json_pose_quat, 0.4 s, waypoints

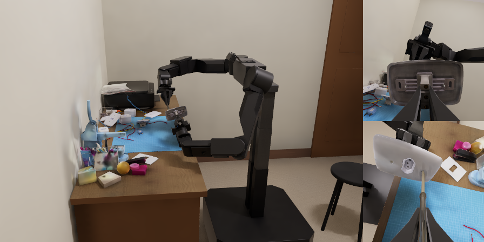R 455 -48 244, -6 66 -75, 98 20 10, 9. L 407 66 199, 18 -80 57, -97 -4 24, 10. Camera 561 1784 803, -10 -93 -34, -99 10 0
{"right": {"position": [0.455, -0.048, 0.244], "rotation": [0.244, -0.579, -0.734, -0.259], "gripper": 0.009}, "left": {"position": [0.407, 0.066, 0.199], "rotation": [0.651, 0.401, -0.233, 0.601], "gripper": 0.010}}

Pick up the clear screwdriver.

{"right": {"position": [0.453, -0.049, 0.242], "rotation": [0.246, -0.580, -0.734, -0.254], "gripper": 0.000}, "left": {"position": [0.408, 0.068, 0.199], "rotation": [0.650, 0.398, -0.234, 0.604], "gripper": 0.000}}
